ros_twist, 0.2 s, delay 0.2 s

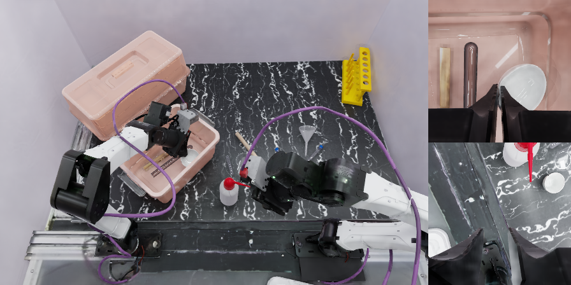R 76 -100 211, 20 53 -82, 94 -34 1, 29. L 297 142 68, 30 -52 -80, -68 -71 21, 5. Camera -176 11 941, 50 3 -86, 1 -100 -3

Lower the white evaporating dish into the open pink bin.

right_twist: {linear: {x: 0.000, y: 0.000, z: 0.000}, angular: {x: 0.00, y: 0.00, z: 0.00}}
right_gripper: {position: 0.030}
left_twist: {linear: {x: 0.000, y: -0.001, z: -0.030}, angular: {x: 0.00, y: 0.01, z: -0.02}}
left_gripper: {position: 0.000}
